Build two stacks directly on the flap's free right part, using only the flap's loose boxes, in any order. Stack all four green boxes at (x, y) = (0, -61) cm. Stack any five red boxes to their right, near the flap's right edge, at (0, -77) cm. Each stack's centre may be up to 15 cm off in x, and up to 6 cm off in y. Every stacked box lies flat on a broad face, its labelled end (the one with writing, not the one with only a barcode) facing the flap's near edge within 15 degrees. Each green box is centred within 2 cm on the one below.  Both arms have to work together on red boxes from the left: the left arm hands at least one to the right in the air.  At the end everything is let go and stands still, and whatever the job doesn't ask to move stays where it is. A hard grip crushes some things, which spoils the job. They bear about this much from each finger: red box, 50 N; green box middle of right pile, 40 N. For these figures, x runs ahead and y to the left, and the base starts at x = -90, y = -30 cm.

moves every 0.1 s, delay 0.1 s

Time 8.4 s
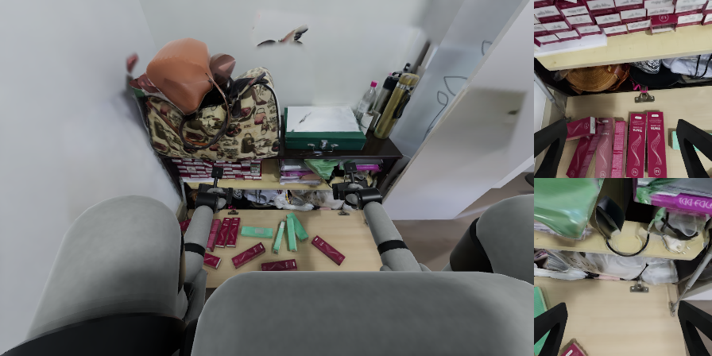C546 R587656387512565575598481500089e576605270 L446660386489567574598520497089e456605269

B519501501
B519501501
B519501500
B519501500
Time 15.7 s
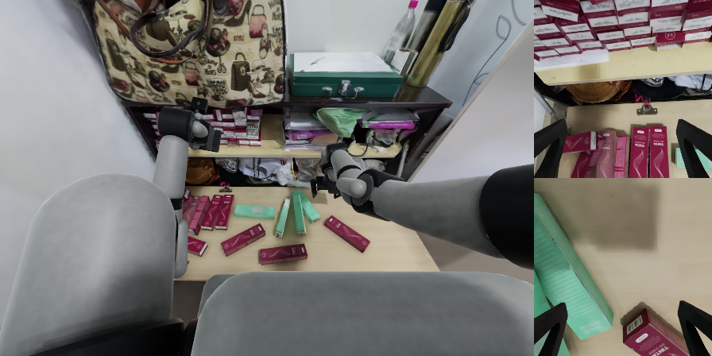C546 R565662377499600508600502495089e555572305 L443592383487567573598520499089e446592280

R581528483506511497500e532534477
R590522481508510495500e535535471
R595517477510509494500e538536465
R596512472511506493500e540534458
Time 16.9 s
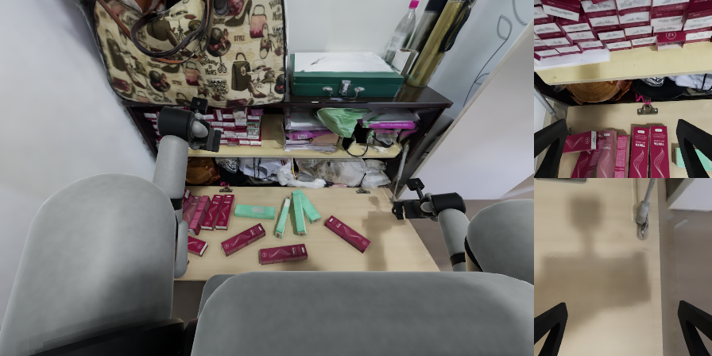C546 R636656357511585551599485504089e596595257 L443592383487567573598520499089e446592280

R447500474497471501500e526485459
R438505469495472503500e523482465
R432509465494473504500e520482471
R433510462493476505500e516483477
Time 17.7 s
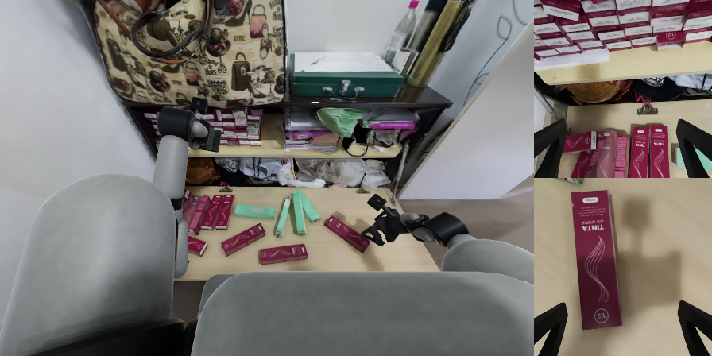C546 R589656335467587537574500567089e611584236 L443592383487567573598520499089e446592280

R490505489498497501500e502498497
R496504494
R498503496
R498502497
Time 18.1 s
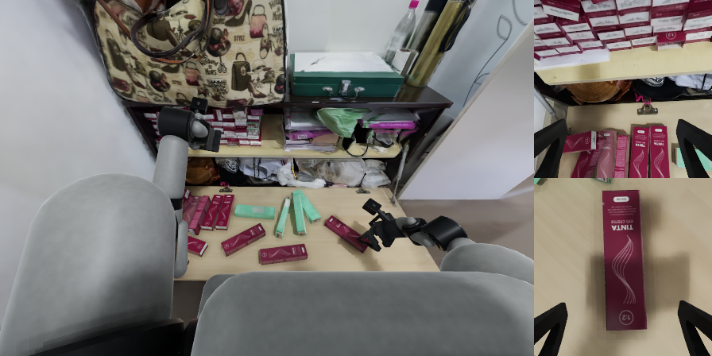C546 R587656333465587535573502569089e611583235 L443592383487567573598520499089e446592280

R499502497
R500503498
R500503498
hold
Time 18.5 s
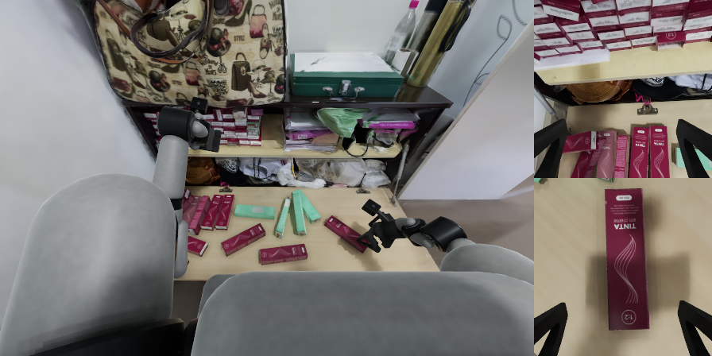C546 R587657332465587534572502569089e612583235 L443592383487567573598520499089e446592280

hold
R498508503500499499494
R496515507500498499494
R497517511500498499489
R501512518502499499489
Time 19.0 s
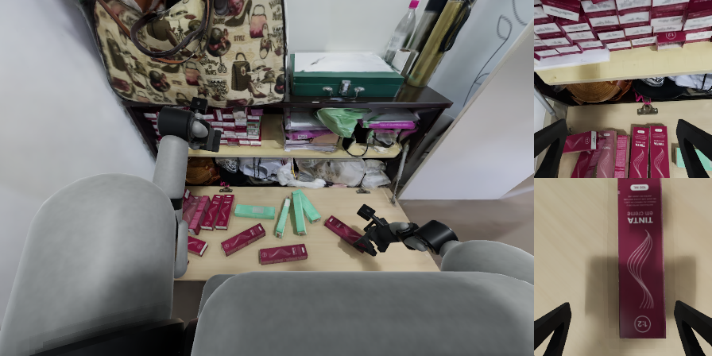C546 R584663331464588530570504571080e611583237 L443592383487567573598520499089e446592280

R499511517502499499489
R496512513501500500494
R495511511
R496510512
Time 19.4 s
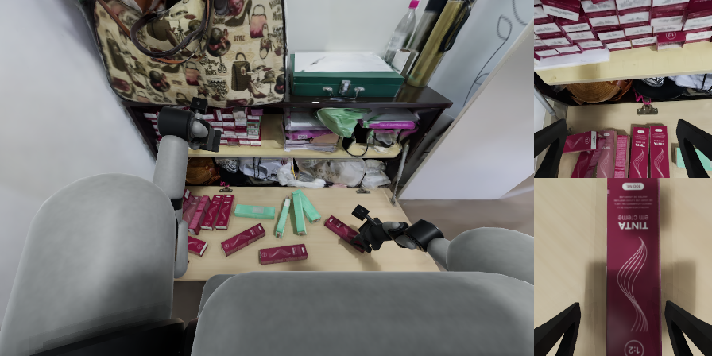C546 R583668335464588530570504571068e609585242 L443592383487567573598520499089e446592280

R496509511
R496508510
R497507509
R498506508
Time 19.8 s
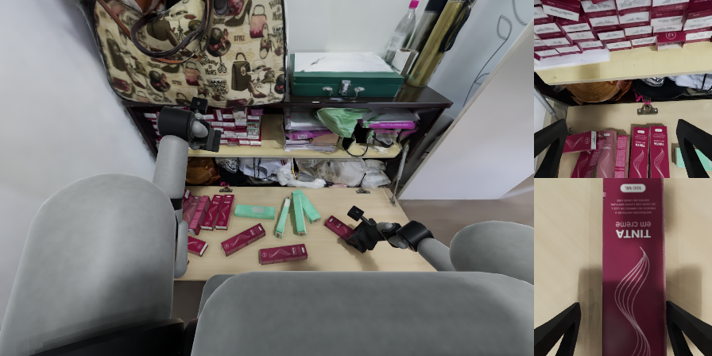C546 R581673337464588531570504571068e607588244 L443592383487567573598520499089e446592280

R498505507
R498504507
R499502506501500499494
R500500505501500499494
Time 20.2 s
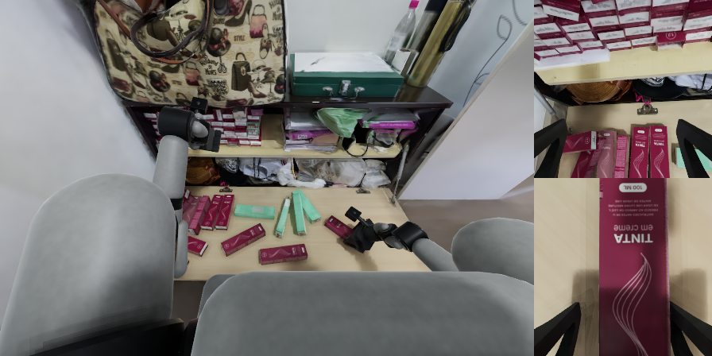C546 R580675338464588531570503571066e605590246 L443592383487567573598520499089e446592280

R501499505501500500489
R501499504501500500489
R500499503501500500489
R500499503501499500489
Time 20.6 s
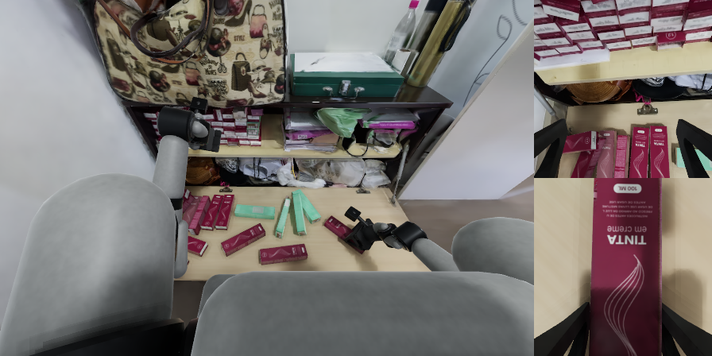C546 R580675338464588531570503571050e605590246 L443592383487567573598520499089e446592280

R500499503501499500489
R500499502500500500489
R500500502500500500489
R500500501500500500494
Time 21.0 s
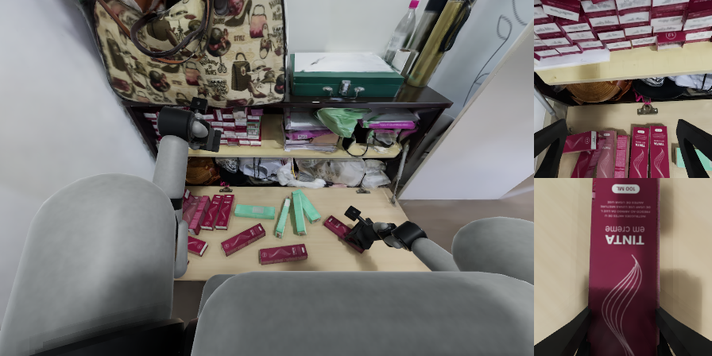C546 R580675339464588532570502571042e605590246 L443592383487567573598520499089e446592280

R500500500500500500494
R500492499500500500494 L504511492498504500494
R500484499500500500505 L508521484497509500494
R503477502500502500500 L509530478495511500489
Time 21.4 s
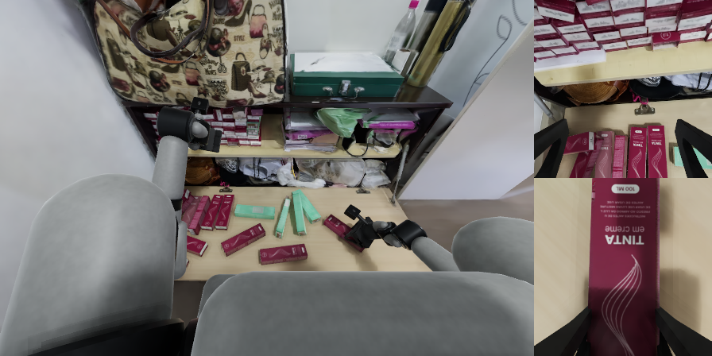C546 R580671340464587533570501572042e606589246 L446593381492567574598519493083e443592277

R507477501499504500500 L509534477494511500489
R506480499499504500500 L510530478495511500489
R516490503499507500500 L511530478495512500492e474494474
R528498508499510499500 L511532477495512500495e472491475
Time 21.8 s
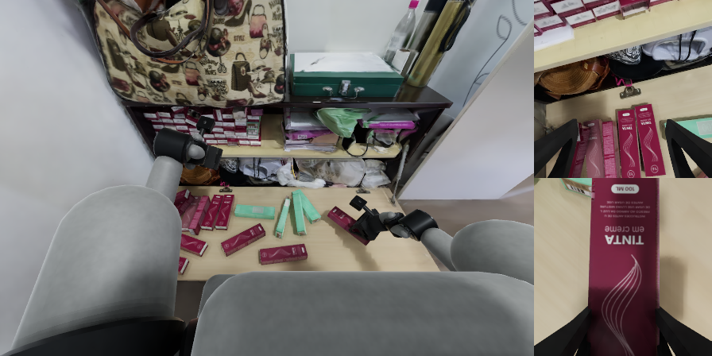C546 R582663342466587535573502568042e608587245 L450604373504572570596517477069e437593268

R535502511500512499500 L505531477495510502500
R521500510501508500500 L504522483496507502500
R522498513501508500500 L508522483496508500500
R528499515500510500500 L511525480496510500500
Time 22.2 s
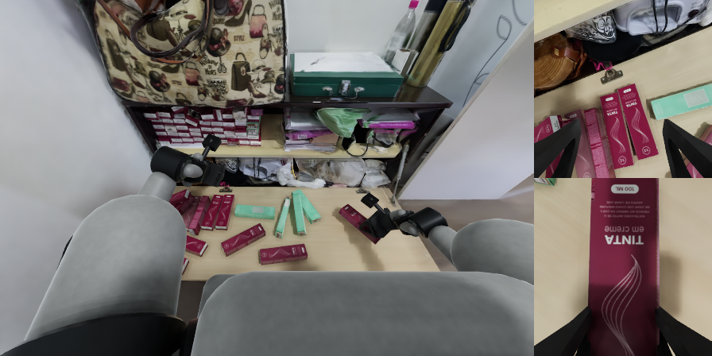C546 R594664345472588538582502557042e607587247 L453615366513576564591516463066e427590259

R537499516500512499500 L511531476495512500500e480485482
R524497513501508500500 L508524482496508500500e484487488
R512498508501508500500 L504523483496507501500
R508500505501510500500 L508526480496510501500
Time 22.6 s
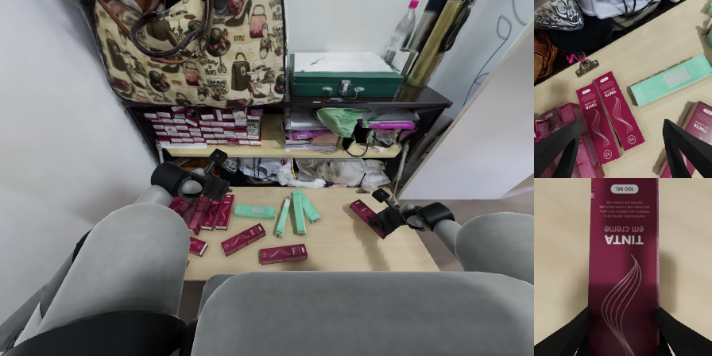C546 R605663350478589541589501546042e606589250 L458623359522578558586513450066e422585253

R509501505501512500500 L509532476494512501500
R507500504500508500500 L506524482495508501500
R504500503500508500500 L504521485497507501500
R505499504501510500500 L506526482497509500500
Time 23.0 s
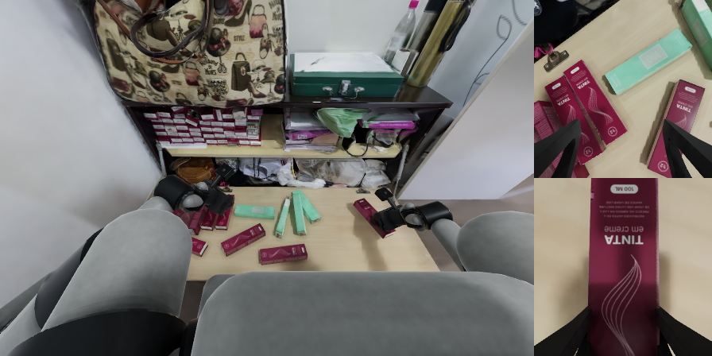C546 R607664351483589543593500536042e603591250 L462632352529581550579509439066e419582251

R505500504501512500500 L509533475494511500500e489484498
R503501502500508501500 L505525481495507501500e491485501
R502500502500508501500 L502520485497507502500
R505499503500509500500 L504518488498509501500
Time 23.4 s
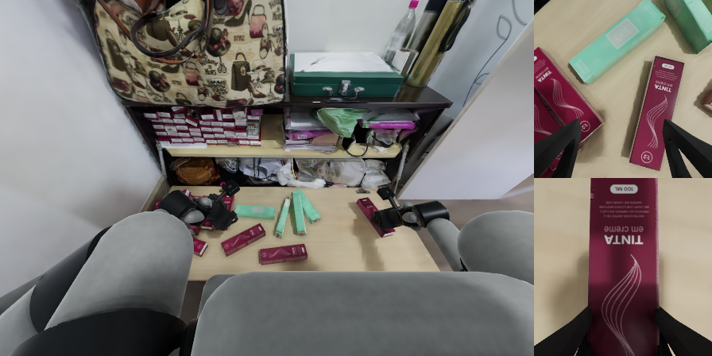C546 R609664351489589545597500524042e600594251 L466643343536584541570505429066e416578249

R504499504501509500500 L506524482496510500500
R502499503501508500500 L504521484497507500500
R503499501500506500500 L501512492499504501500
R502500501500505500500 L502512492498504501500e498495505
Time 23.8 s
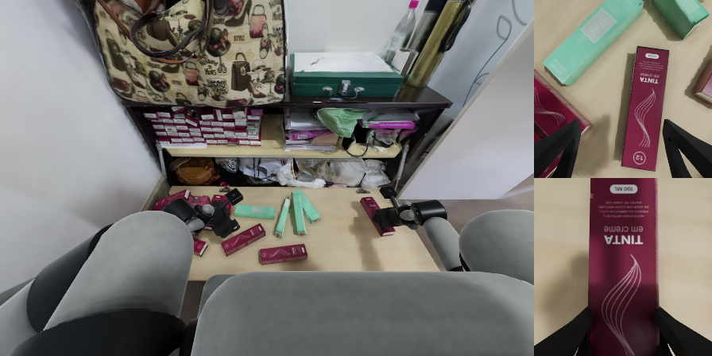C546 R610664352494589546599500513042e596597252 L469649339540585535562503422066e415576250

R503499502501505500500 L502512492498505501500e498493506
R503499502501505500500 L499509494498505501500
R502500501500504500500 L498505499499504501500
R501500501500504500500 L499506498499504501500
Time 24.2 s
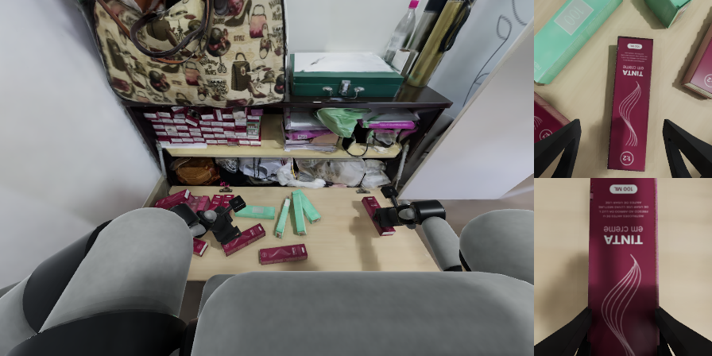C546 R611664353497588547600500507042e594598252 L470654335542586529557500418066e415574251

R502499501500504500500 L501508495499503500500
R502499501500504500500 L501507496499503500500
R502499502500503500500 L501507496499503500500
R502499502 L501505497
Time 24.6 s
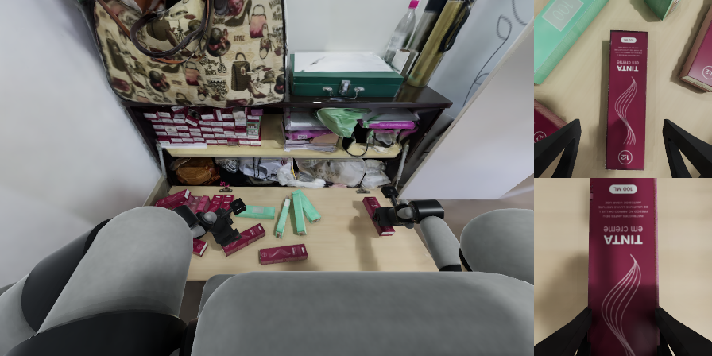C546 R611664353499588547600500503042e593599253 L471656333543587525553498415066e415574251

R502499501 L499502500
hold
hold
R502500500
hold
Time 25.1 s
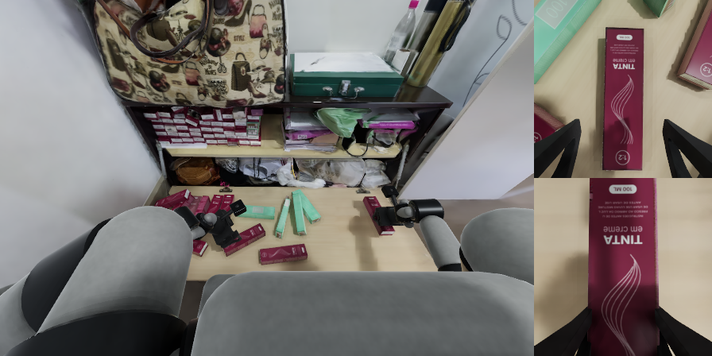C546 R612664353500588547600499502042e593599253 L471656333544587525553498415066e415575251

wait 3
R508503500 L504507501
R515505499 L508513503500501500500
R519506500501501500500 L512516505
R520505500 L513515507500501499500
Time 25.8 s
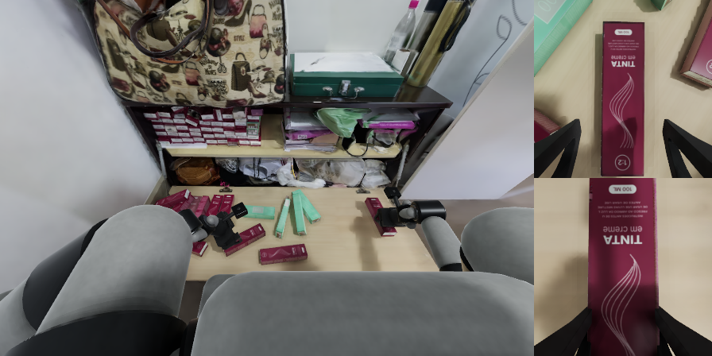C546 R615665353500589546600500500042e593599254 L472661333543587524552498414066e416577252

R520505501 L512514508
R519504501 L512513507
R517504501 L511512506
R516504501 L510512506
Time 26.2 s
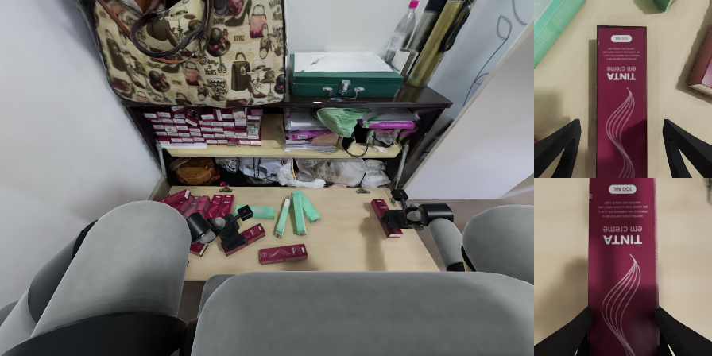C546 R622668353499588547600501499042e595597255 L475667334543587523551498414066e421583254

R514507500 L509511506
R511508501 L508509505
R507509501 L507508505
R503510501 L507508504
